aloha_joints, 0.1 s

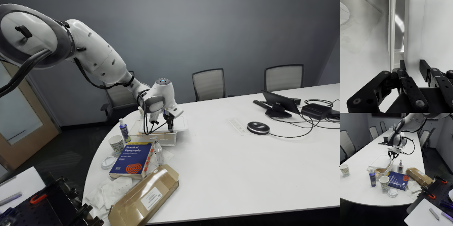R joints -4 54 -4 -88 26 154 30, 740 -86 130, 24 14 -96, 83 49 27, 31. Camera 203 -475 587, 72 52 -46, 54 -84 -10
[-0.075, 0.941, -0.077, -1.544, 0.448, 2.686, 0.515, 0.35]

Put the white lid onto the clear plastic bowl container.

[-0.067, 0.884, -0.080, -1.599, 0.447, 2.682, 0.511, 0.00]
